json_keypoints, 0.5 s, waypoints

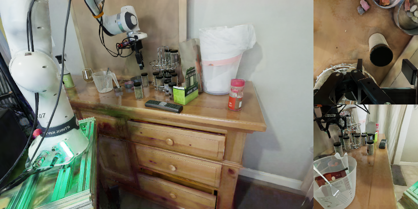R 437 408 135, 11 -4 -99, 33 94 0, 63. Camera 214 -590 360, 25 86 -45, 94 -33 -10
{"arm": {"points": [423.2, 412.8, 254.1, 423.0, 368.3, 135.2, 450.7, 446.8, 134.9]}}

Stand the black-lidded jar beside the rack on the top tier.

{"arm": {"points": [429.7, 415.0, 188.4, 431.2, 370.2, 69.5, 459.6, 448.4, 69.5]}}
